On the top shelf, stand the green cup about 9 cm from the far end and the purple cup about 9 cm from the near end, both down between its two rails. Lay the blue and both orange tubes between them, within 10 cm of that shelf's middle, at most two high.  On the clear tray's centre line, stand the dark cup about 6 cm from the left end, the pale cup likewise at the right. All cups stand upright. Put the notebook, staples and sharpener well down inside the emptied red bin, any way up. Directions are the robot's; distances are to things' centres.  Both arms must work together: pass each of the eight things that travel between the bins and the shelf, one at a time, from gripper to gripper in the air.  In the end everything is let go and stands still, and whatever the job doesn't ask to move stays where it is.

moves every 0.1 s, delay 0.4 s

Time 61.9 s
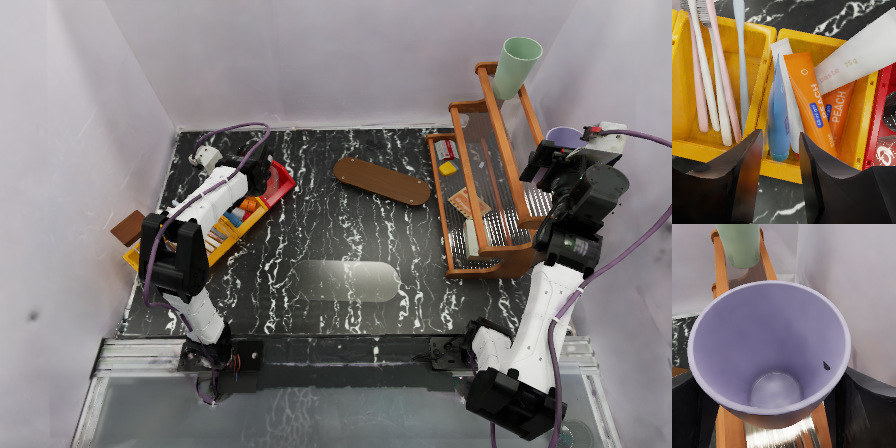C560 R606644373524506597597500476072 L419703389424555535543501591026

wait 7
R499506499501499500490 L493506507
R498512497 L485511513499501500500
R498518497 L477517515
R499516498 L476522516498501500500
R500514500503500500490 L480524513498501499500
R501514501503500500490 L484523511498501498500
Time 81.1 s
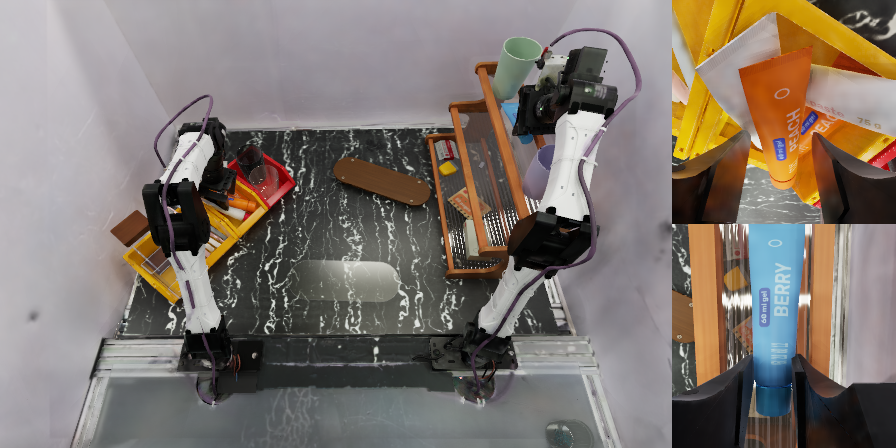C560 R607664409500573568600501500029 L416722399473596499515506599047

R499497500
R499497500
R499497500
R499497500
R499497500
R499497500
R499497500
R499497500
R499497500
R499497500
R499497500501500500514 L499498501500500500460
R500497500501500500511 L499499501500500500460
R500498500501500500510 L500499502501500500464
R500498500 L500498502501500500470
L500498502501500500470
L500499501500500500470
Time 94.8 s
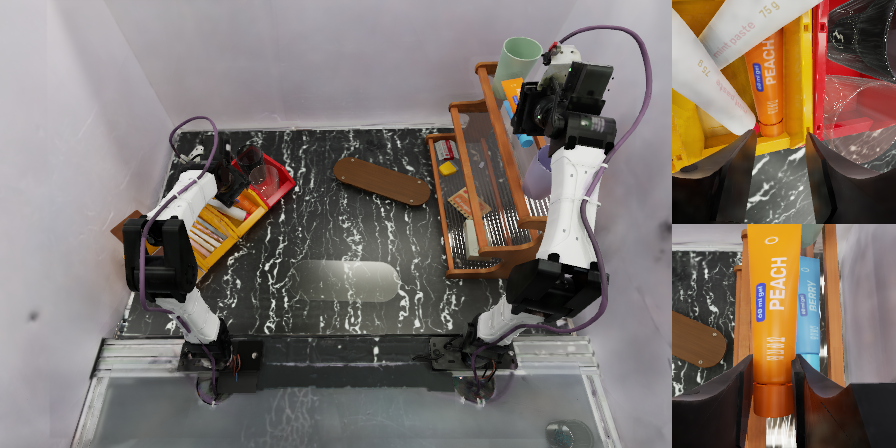C560 R599648402502550587600498499028 L427714401482584551562469572036

hold
hold
hold
hold
hold
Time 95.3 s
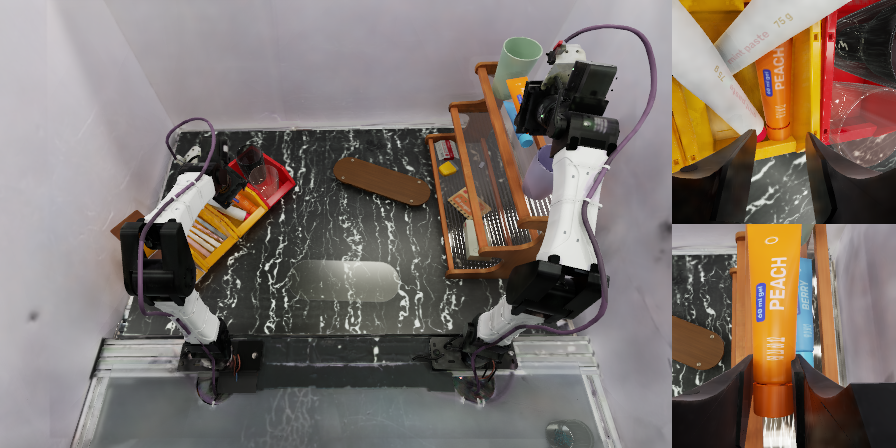C560 R600647402504549587600498497028 L425713400479583552562470573036

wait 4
R501511503494500501490 L502510505501500499500
R502522506488501502490 L503519511502500499500
R504528511486501502490 L504527512
R505539518484501503490 L504533513
R505546517485500503490 L505535510
R504542515487500502490 L505533508499500499500
R502530510491500501490 L503525505
R500521507494499501490 L502519503
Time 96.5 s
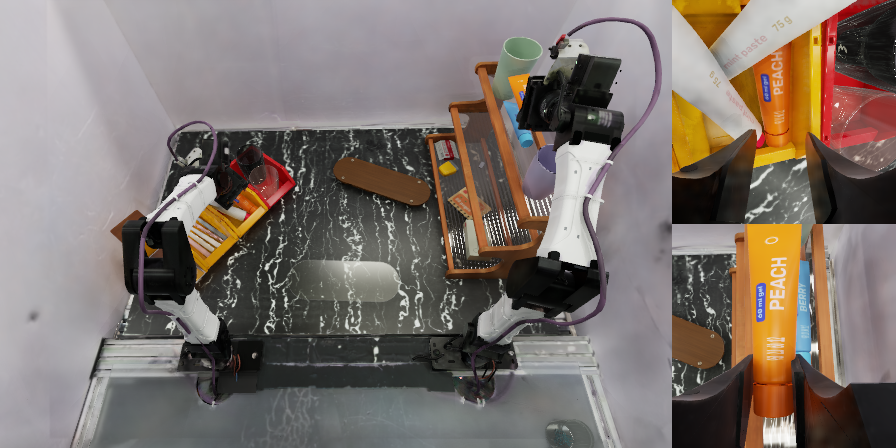C560 R601646403505552585600498496028 L425716401479582553562469572036

R500517506495499500490 L500515499499500499507
R500516506496499500490 L500513498499500499507
R499515506496499500490 L501510499499500499505
R500515506496499500490 L501511497
R500515506496499500490 L503510499498500500494
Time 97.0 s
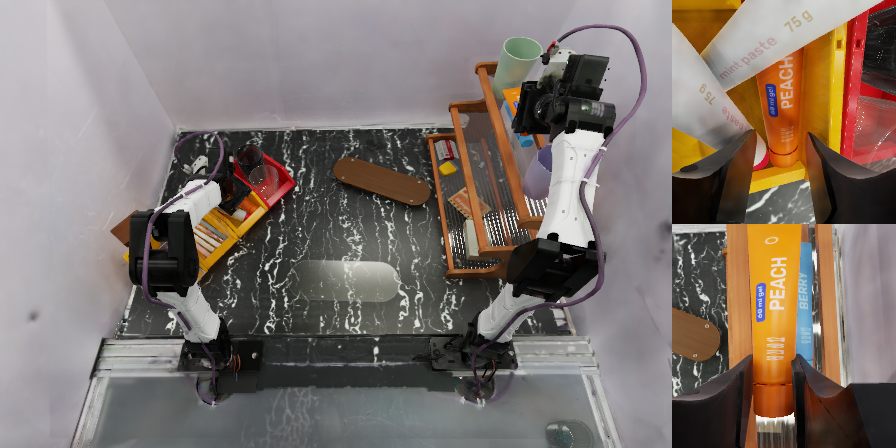C560 R602654406504560580600500495028 L425725402479582553562469573037

R500512504497499500490 L504509501498500500494
R499507502 L505511502498500500493
R499502499 L504512504
L503514504
L503514504
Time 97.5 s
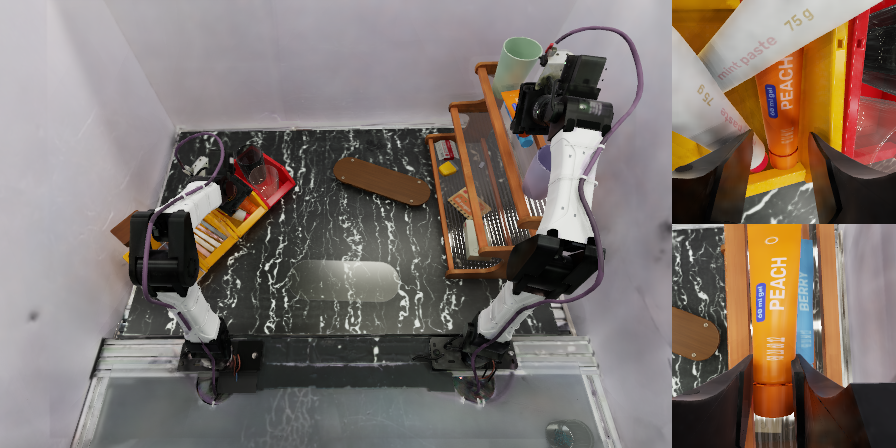C560 R602657407504562579600500495028 L425725402479582554562469572039

L503512504
L502511502
L502511502
R499498499 L502511501
R499497500 L502511500
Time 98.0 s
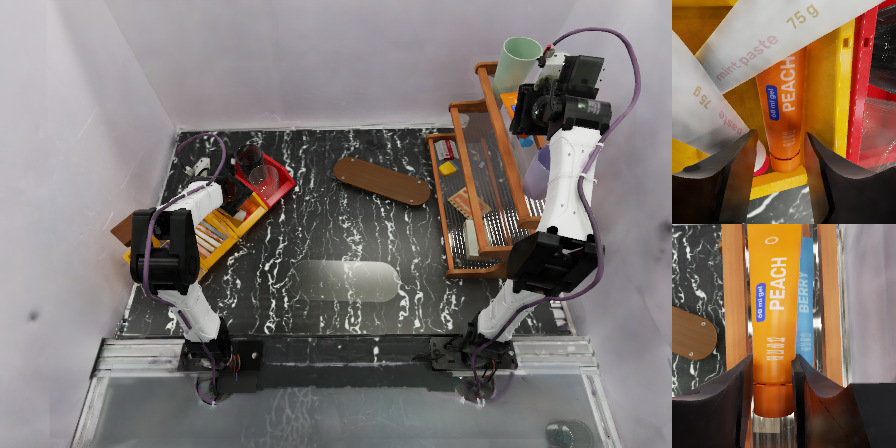C560 R603658407503562578600500496028 L425727402479582553562469572034

R499496500 L502512500
R499497500 L502512500
R499497500 L502511499
R499497500 L502507499
R499497500 L502506499
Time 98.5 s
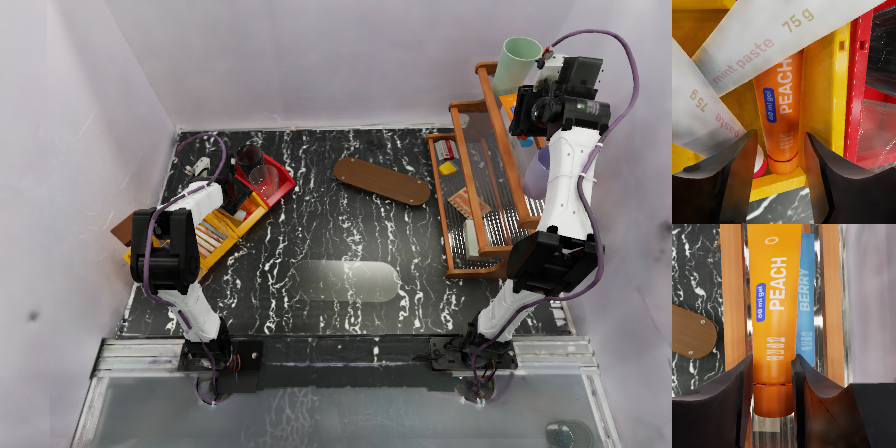C560 R602659407503563577600500496028 L425727403479582554562469572034

R499497500 L502506499
R500497499 L502505499
R500497499 L502503498
R500497499 L503503498
R500497499 L503503498
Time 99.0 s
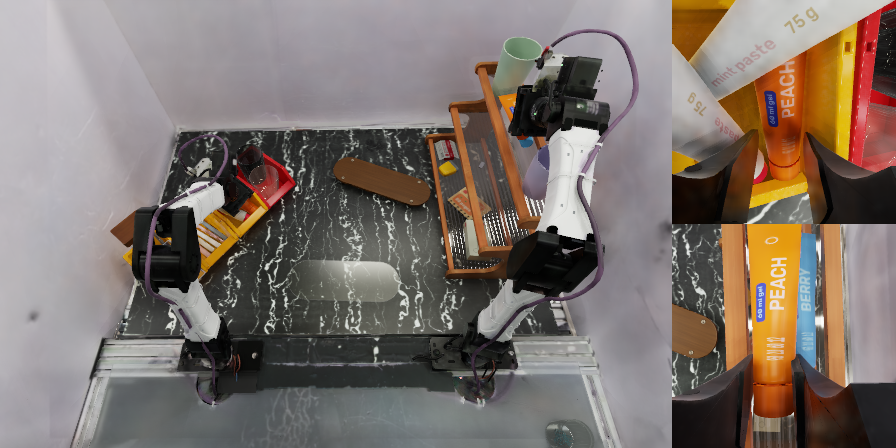C560 R602659407503563577600500496028 L425728403478582553562470573033

R500498500 L503503498
L502503498
L502503498
L503502498
R501500501500501500514 L503503498499501498467
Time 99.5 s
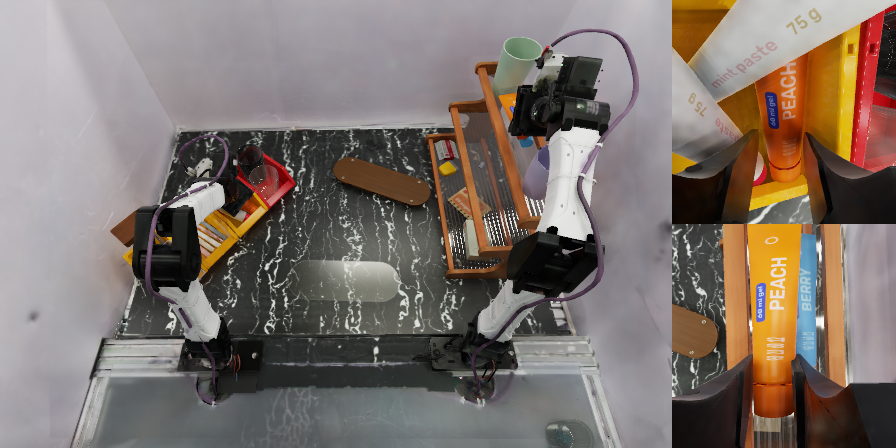C560 R602658407503563578600500496028 L425729403477582553562470573033

R501500501500501500512 L503503498499501498467
R501500501500501500511 L502502498499501499474
L502501498499501499474
L502501498499501499474
L502501498
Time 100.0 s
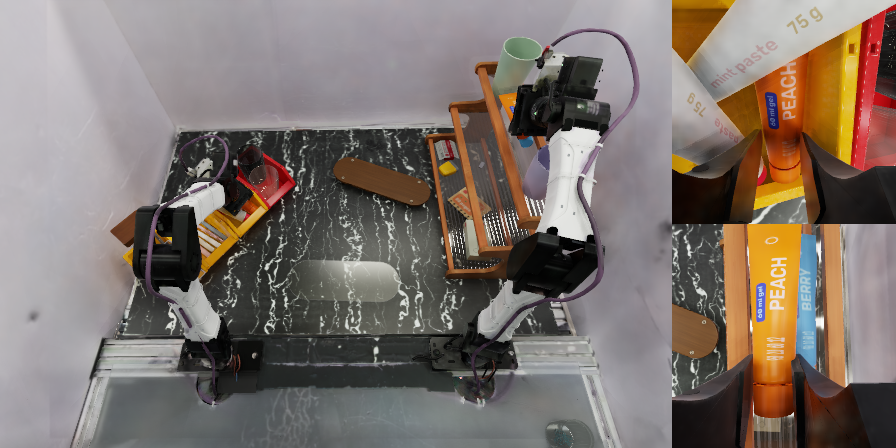C560 R602658407503563578600500496033 L425729403477582553561470573027

L501501498
R499495496501500500500 L501497496496501497490
R497488492503500500500 L501493494494501495490
R496480488505500500500 L501491493491501491490
R494475484506500499500 L504488492488502486490
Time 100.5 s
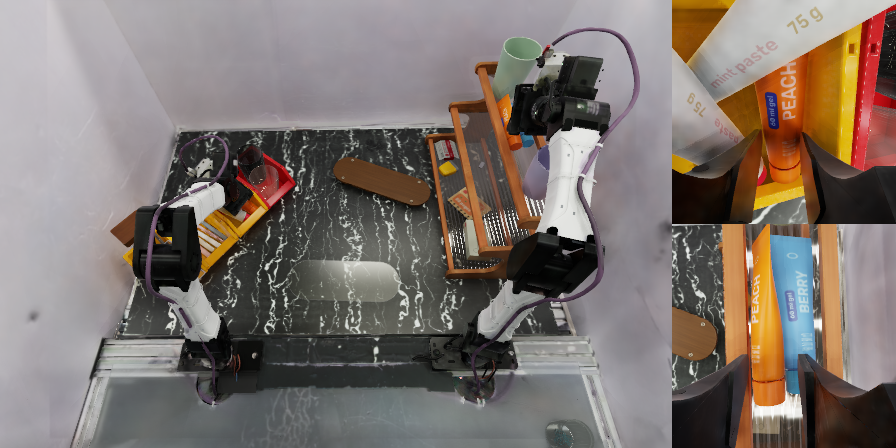C560 R602658407504562578600499496040 L425729403477582553561470573027

R487474485506498500500 L503486493487502484490
R481478487505496502500 L502483494487501483490
R469491495501493505500 L501482494488501484490
R460501502498491507500 L501480494489500484490
R456508506496490509500 L501481494490500484490
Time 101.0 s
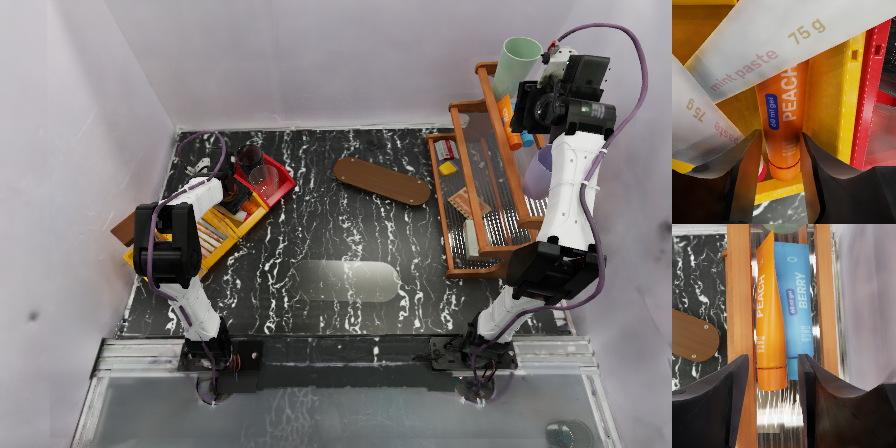C560 R601651404505557582600498495040 L426729403483586548560471574027

R457511507494490509500 L501481494490500485490
R465513507494492509500 L501482494490500485490
R470515507493494509500 L501482494490500486490
R472519507492495509500 L501481494490500486490
R471519507491495509500 L501480495491500486490
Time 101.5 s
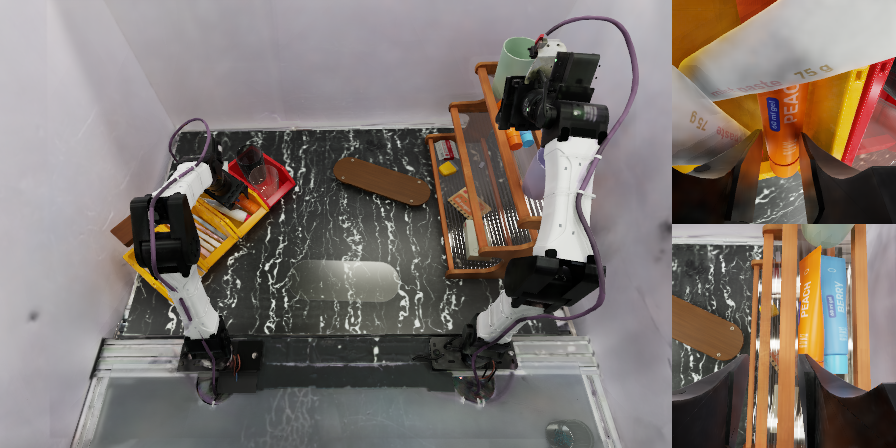C560 R589646403496554584600502503040 L426727402499594535555471578026

R468518508491495510500 L507478492493500486490
R465518507491494510500 L512477488494499487490
R467518506491495510500 L519475483496499489490
R469518505491496509500 L523474481497499491490
R471517505491496509500 L526472479499498495490
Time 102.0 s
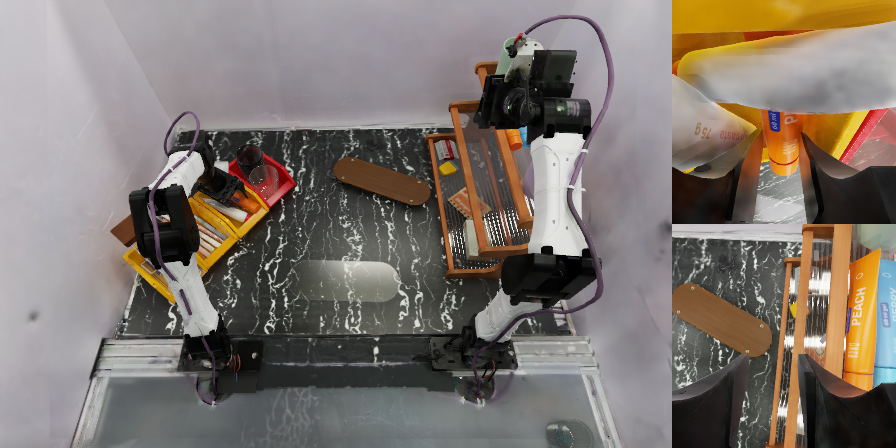C560 R578648405487556582599510510040 L426727402513596523550474582025

R470517505491496509500 L529468475501498498490
R468518504491496509500 L530455473505498502490
R465519504491496509500 L528448472507498506490
R467518504491497509500 L522436476510498510490
R470517504491497508500 L516429479513498513490
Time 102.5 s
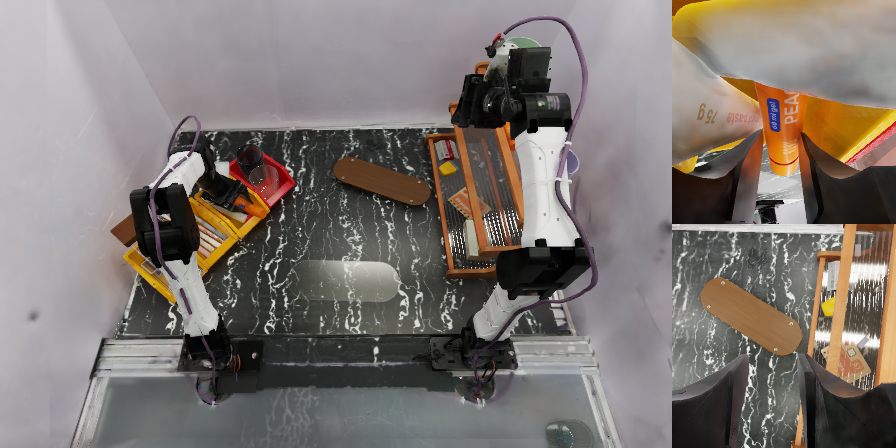C560 R567650406478558578597519514040 L432727396522596514546477586025

R471517506491498508500 L525431488516502507490
R469517505491497508500 L536434496518506501490
R466517504491497509500 L539444504517508496490
R465518503491497508500 L538449510517508493490
R469516504491497508500 L537451512517509490490
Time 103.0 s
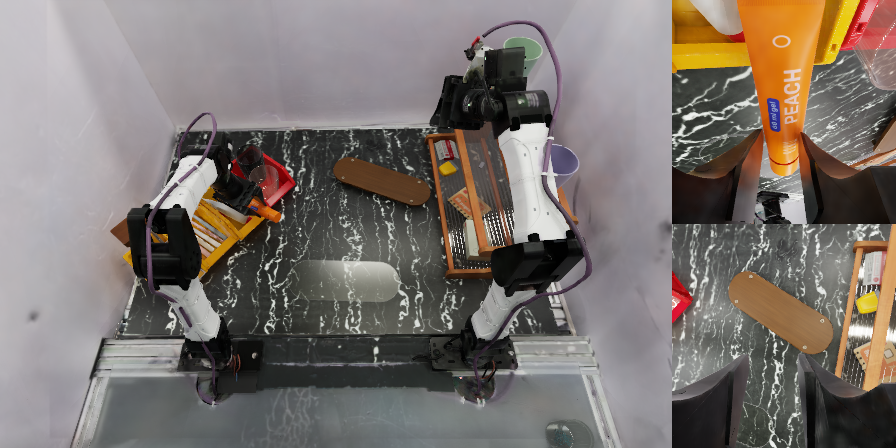C560 R556653407470560574595528516040 L445712386517597520550474583025

R471514505492498507500 L539449514518510487490
R471514505492498507500 L542446516520511485490
R468516504492498507500 L546444517521513484490
R466517503492497507500 L548445516521514483490
R466517504492497507500 L548445517521514483490
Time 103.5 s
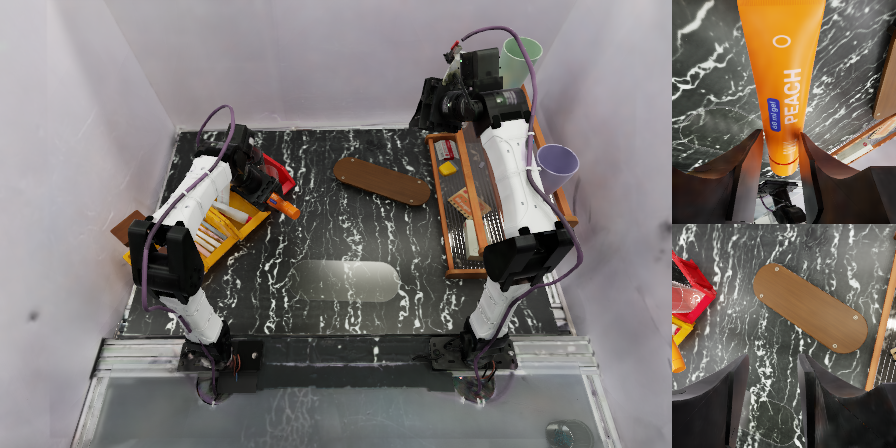C560 R544656407463562569592536516040 L460702384524593526558465573025

R469515506493498507500 L546447517521514483490
R471512507494499507500 L545450517520514484490
R467512507495499507500 L545452517520514483490
R463512507495498507500 L546452517520515483490
R460513507495498507500 L548450516522516482490
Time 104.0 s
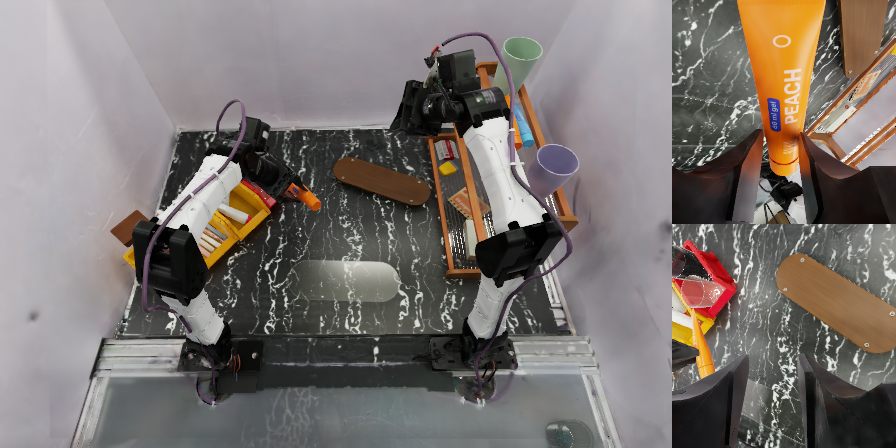C560 R533659407458564564589543516040 L476694387542585533561447559025

R461514507494498507500 L551446515524517481490
R466515507494499506500 L545449513522515483490
R471513507495499505500 L537453512520512486490
R477512506496499504500 L523458511517508489490
R481511506497499503500 L513461510515505492490
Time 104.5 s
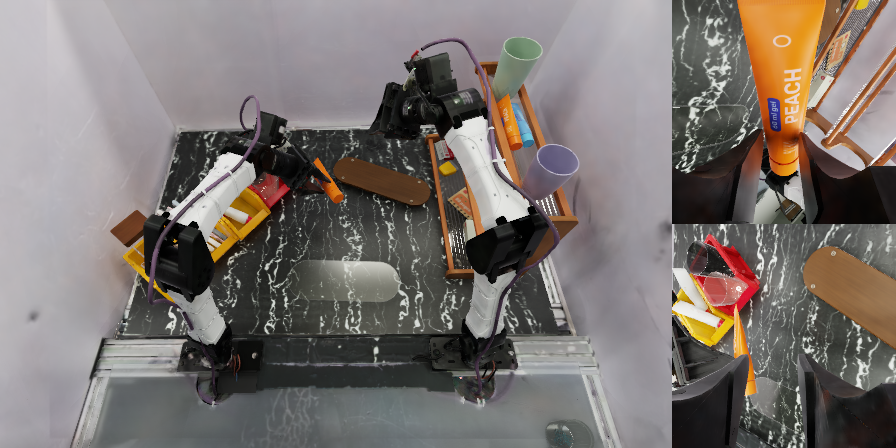C560 R521661407452563561585550515040 L492688389559573534559432544025

R487510506498499502500 L506463509513503493490
R491510506 L505464508513503494490
R495510507 L504465508512502494490
R496510506 L504465507512502495490
R496511506 L503468506511502495490
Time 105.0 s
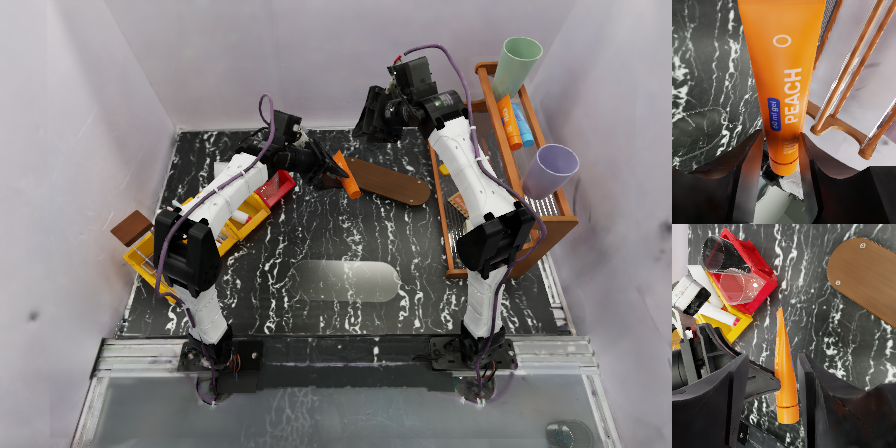C560 R512663407449563558583554514040 L502685390569565533556424532025

R496511506 L502475503509502497490
R497510505 L500485500506501498490
R498507503 L499490498503501499490
L498492497
R499497499 L498494497
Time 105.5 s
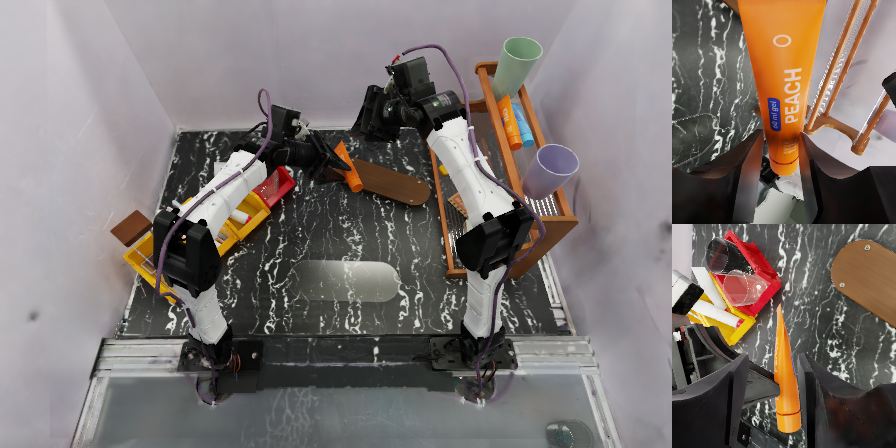C560 R511663407448563558582555514040 L503680393572560536554420526025

R500497499 L499497498
R500497499
R501497499 L499503500
R501498499 L499504500
R501498499 L499504500
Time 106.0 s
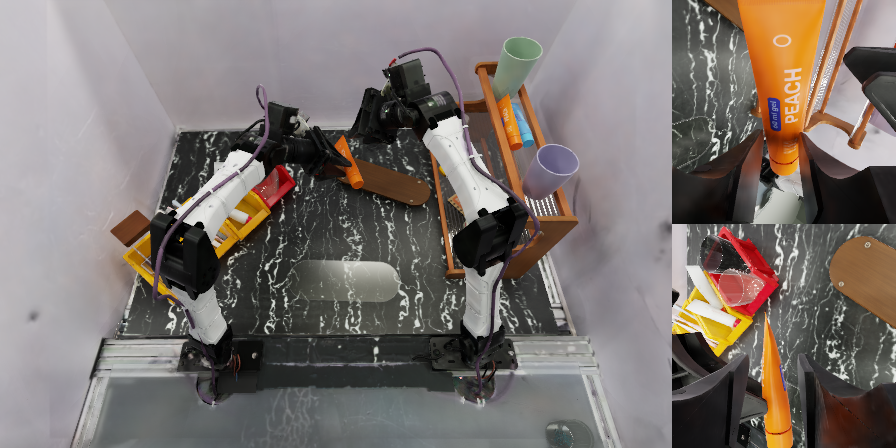C560 R510666409448564556582555514040 L504676393573557538553418522025

R501498499 L499504500
R501498499 L499504500
R501498499 L499504500
R501498499 L499504500
R501498499 L499504500
R501498499 L499504500
R501498499 L499504500
R501498499 L499504500
R501498499 L500503500
L500503500
R491501503506497503500 L499503500
R480503506512493507500 L500503501
R476514504510493506500 L500503501
R473519503508494505500 L500502501
R474520502505495503500 L500502501
R478523500502497501500 L500502501
R486515499 L500502501
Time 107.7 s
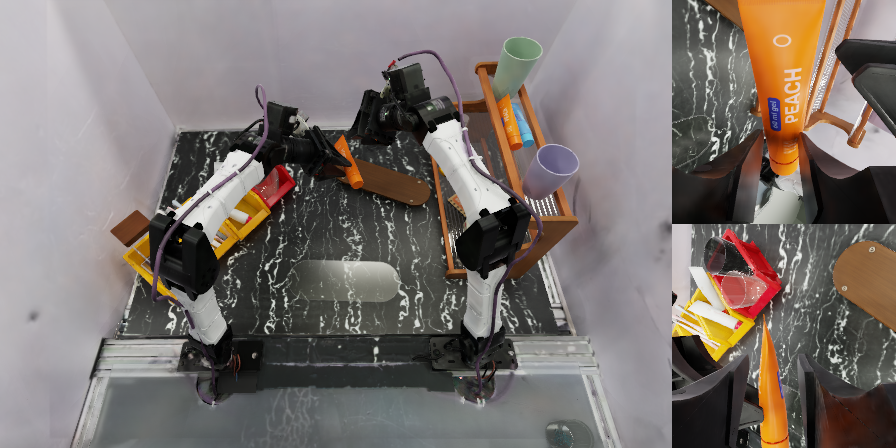C560 R509668409445561557581557517039 L503676392573557538553418522025

R491509500 L500502501
R496507501 L500502501
R498507501 L500502501
R499508500499501499461 L500502501
R499509500498501499461 L500502501
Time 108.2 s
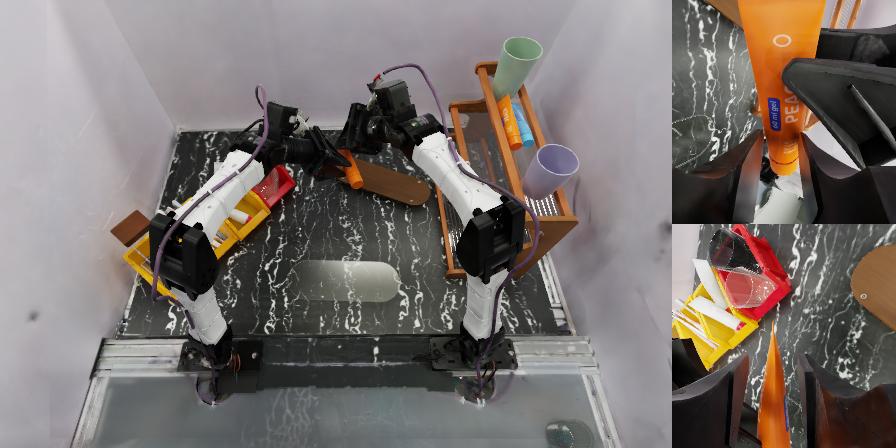C560 R501675409440557557578558524039 L503676392573557537553418522025

R499508499498501499474 L500502501
R498505498499500500490 L500501501500499500488
R497503498499499500490 L501501501
R498502499499499500490 L501501501
R499498501 L501501501
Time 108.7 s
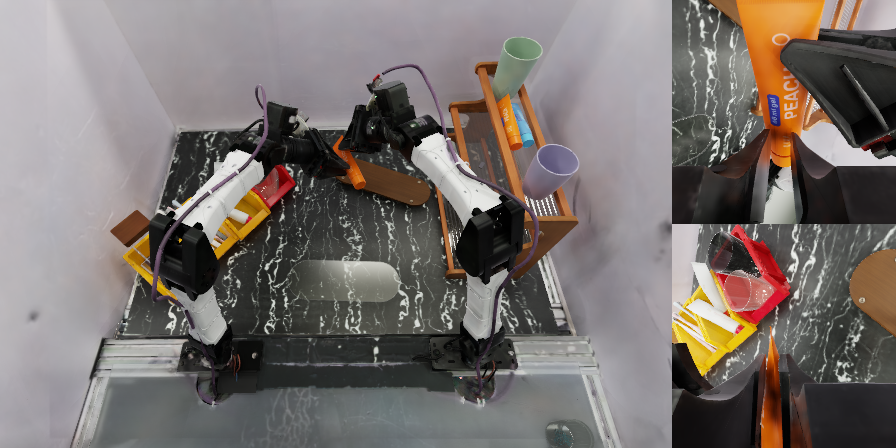C560 R501676409441557558578557524011 L503676392573557537553418522006

R500498502 L500502501
R500498502 L500502501
R500497502 L500503500500500501540
R500498501 L500503500500500501540
R500498501 L500503500500500501540
